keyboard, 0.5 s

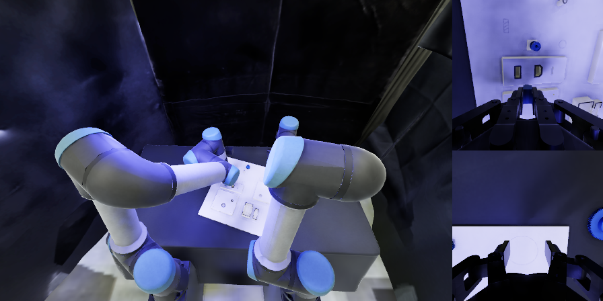R 253 852 636, 0 100 0, 94 0 -34, 47. L -23 855 539, 18 97 -18, 93 -23 -30, 12. Camera 932, -2 76 65, 100 2 0

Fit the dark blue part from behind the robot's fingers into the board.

R> d114 f15 s24 L> d18 f19 w3 k1 l1 x11
